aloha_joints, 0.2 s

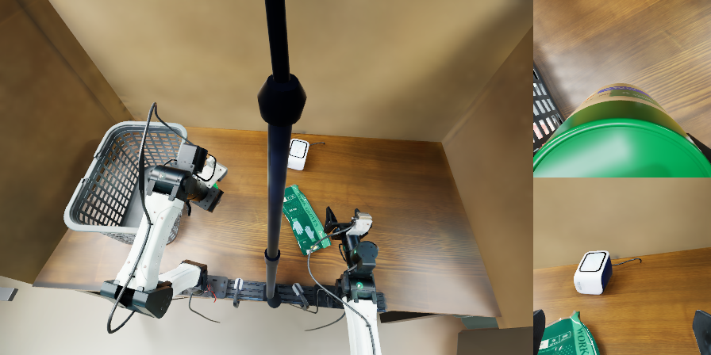R joints 1 2 0 -1 -6 11, 246 -229 190, 99 12 -5, 11 -98 -19, 102. L joints -9 66 83 -85 1 18, 218 213 289, 38 -9 -92, -46 -88 -10, 68. Camera -147 15 979, 54 3 -84, 8 -100 1
[-0.160, 1.149, 1.451, -1.487, 0.017, 0.321, 0.67, 0.014, 0.033, 0.003, -0.023, -0.111, 0.184, 1.00]

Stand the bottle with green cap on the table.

[-0.341, 1.094, 1.329, -1.409, -0.038, 0.194, 0.62, 0.014, 0.033, 0.003, -0.023, -0.111, 0.184, 1.00]
